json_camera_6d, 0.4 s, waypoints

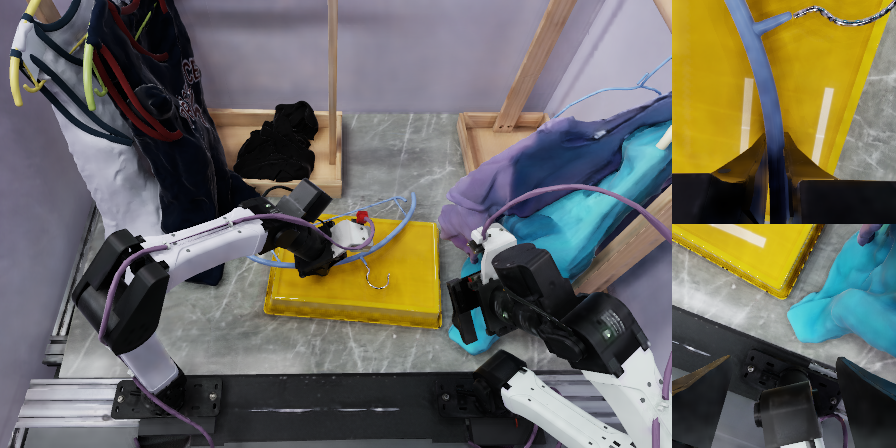R 240 142 784, -24 -7 97, 92 -33 21, 87. L -23 90 960, 55 38 74, 14 84 -53, 10. Camera 963, 1 -52 -86
{"right": {"position": [0.240, 0.142, 0.784], "rotation": [-0.309, -0.940, -0.144, 0.920, -0.334, 0.207], "gripper": 0.087}, "left": {"position": [-0.023, 0.090, 0.960], "rotation": [0.825, -0.393, -0.405, 0.138, 0.836, -0.531], "gripper": 0.010}}

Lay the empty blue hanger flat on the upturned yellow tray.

{"right": {"position": [0.240, 0.142, 0.784], "rotation": [-0.309, -0.940, -0.144, 0.920, -0.334, 0.207], "gripper": 0.087}, "left": {"position": [-0.025, 0.105, 0.969], "rotation": [0.839, -0.385, -0.386, 0.118, 0.820, -0.561], "gripper": 0.000}}
